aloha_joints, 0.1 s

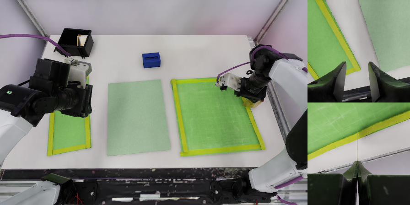R joints -7 102 77 -60 7 -77, 328 -397 86, 7 -13 -99, 94 -33 11, 1. L joints -16 68 63 -54 -1 -1, 258 237 170, 50 -12 -86, -25 -97 0, 35. Camera 3 8 709, 45 -1 -89, -1 -100 1
[-0.276, 1.188, 1.096, -0.935, -0.026, -0.017, 0.42, -0.128, 1.783, 1.347, -1.047, 0.123, -1.346, 0.01]

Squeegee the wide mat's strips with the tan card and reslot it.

[-0.276, 1.188, 1.096, -0.935, -0.026, -0.017, 0.43, -0.127, 1.791, 1.325, -1.007, 0.122, -1.347, 0.00]
